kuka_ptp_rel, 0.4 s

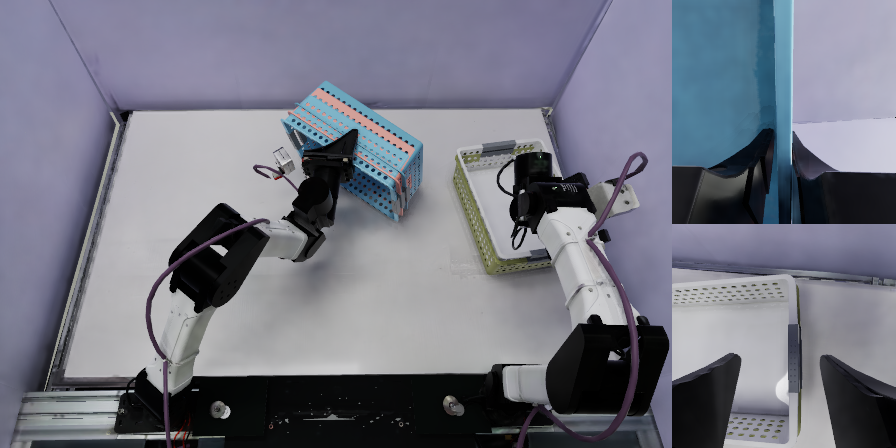R joints -4 78 66 -55 51 71, 280 -430 197, 22 -79 -57, -98 -15 -16, 67. L joints -40 129 72 68 -30 -91, 499 -38 206, 97 -15 18, -16 13 98, 10. Camera -156 8 963, 51 -1 -86, -2 -100 1

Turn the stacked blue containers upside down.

R: GRIP(68.4)
L: PTP_REL {A1 1.26, A2 -7.11, A3 -13.50, A4 3.62, A5 4.10, A6 -0.59}
L: GRIP(8.3)
